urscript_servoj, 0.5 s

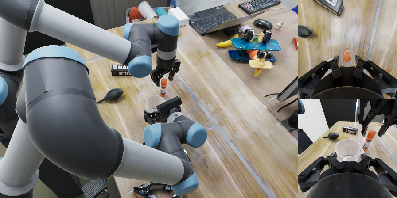R joints -186 -55 110 -127 -32 -111, 554 40 56, -8 86 -50, 100 9 0, 85. L joints -203 -62 93 -121 -90 -118, 638 125 103, 0 0 -100, 100 8 0, 56. Camera 282 -475 866, 26 56 -79, 90 -43 0
servoj([-3.2428, -0.9682, 1.9219, -2.2098, -0.5518, -1.9383]) # right
rq_move(0) # right
servoj([-3.5423, -1.0749, 1.6245, -2.1190, -1.5719, -2.0543]) # left
rq_move(87) # left

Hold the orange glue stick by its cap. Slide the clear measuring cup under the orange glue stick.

servoj([-3.2393, -0.9635, 1.9272, -2.2204, -0.5486, -1.9334]) # right
rq_move(154) # right
rq_move(255) # left
